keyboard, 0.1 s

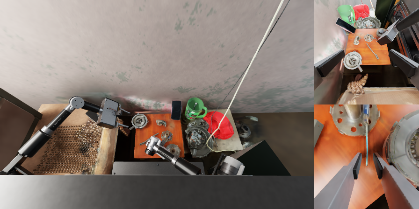R 32 996 251, 26 91 33, 79 -1 -61, 21. L -188 745 350, 71 70 1, 1 0 -100, 82. Base. Camera 1011, -1 85 52, 100 1 0

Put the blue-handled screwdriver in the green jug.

-
